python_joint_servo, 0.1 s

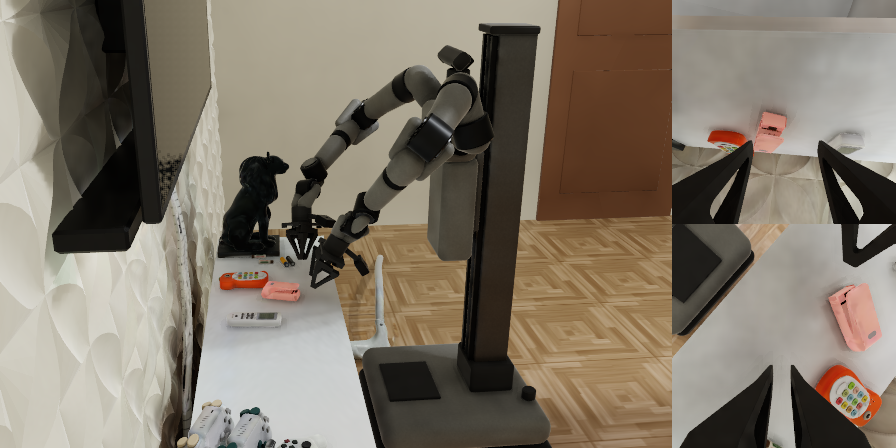R joints -48 45 -71 -105 -19 1 -50, 393 -20 67, 2 41 -91, 72 63 30, 17. L joints -70 55 -107 -113 -73 6 -37, 372 136 67, 51 -8 -85, 2 100 -8, 60. Camera 497 1795 823, -10 -93 -34, -99 11 0
right.servo_j([-0.843, 0.783, -1.246, -1.832, -0.326, 0.023, -0.868])
right.gripper.move(0.017)
left.servo_j([-1.230, 0.956, -1.859, -1.979, -1.277, 0.106, -0.653])
left.gripper.move(0.060)

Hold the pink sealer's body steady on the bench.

right.servo_j([-0.788, 0.782, -1.210, -1.841, -0.209, 0.092, -0.828])
right.gripper.move(0.016)
left.servo_j([-1.239, 0.910, -1.886, -1.915, -1.409, 0.064, -0.577])
left.gripper.move(0.056)
